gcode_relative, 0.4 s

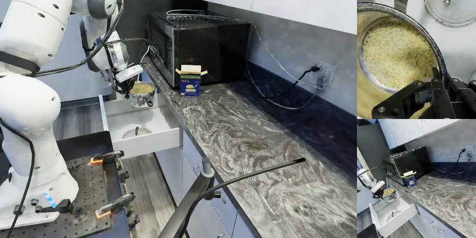R 337 568 20, 15 7 -99, -94 -30 -17, 8. Camera 180 -556 582, 32 78 -54, 93 -38 0

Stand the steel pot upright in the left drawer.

G91 G1 X8.5 Y3.2 Z-57.2 A0.0 B-0.3 C-0.2 S0.0
